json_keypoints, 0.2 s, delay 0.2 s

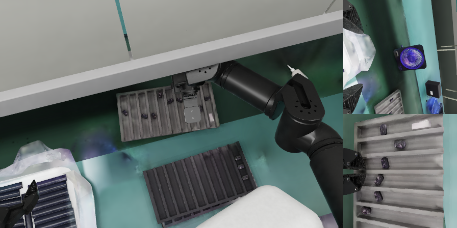R 575 -61 52, 23 -3 -97, 11 99 -1, 4. L 378 459 233, 77 -28 -57, -34 -94 0, 92. Camera 168 89 1128, 29 -8 -95, -26 -97 0
{"right": {"points": [547.7, -57.3, 168.5, 574.0, -73.5, 52.0, 576.6, -49.4, 51.7]}, "left": {"points": [285.8, 493.2, 301.5, 359.0, 406.3, 233.2, 397.7, 511.8, 233.0]}}

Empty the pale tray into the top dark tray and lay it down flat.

{"right": {"points": [496.5, -64.4, 206.4, 528.5, -76.9, 91.0, 529.9, -56.9, 90.9]}}
